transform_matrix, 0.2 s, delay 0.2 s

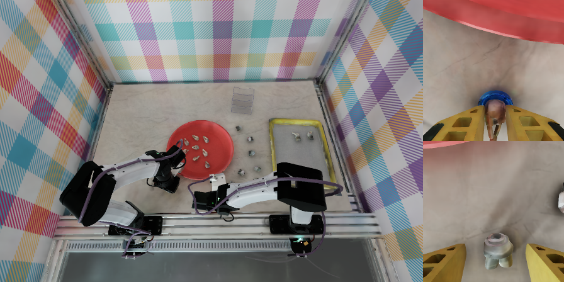R 108 -12 17, 42 6 -91, 12 -99 -1, 50. L 152 189 19, -1 1 -100, -42 -91 0, 17. Camera -168 -3 946, 50 2 -86, -1 -100 -2
right matrix: 0.900 0.124 0.418 0.108 0.108 -0.992 0.062 -0.012 0.422 -0.011 -0.906 0.017; gripper: 0.050
left matrix: 0.906 -0.423 -0.010 0.152 -0.423 -0.906 0.005 0.189 -0.011 0.000 -1.000 0.019; gripper: 0.017

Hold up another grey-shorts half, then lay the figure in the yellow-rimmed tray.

right matrix: 0.898 0.123 0.422 0.109 0.108 -0.992 0.058 -0.013 0.426 -0.006 -0.905 0.016; gripper: 0.047
left gripper: 0.000
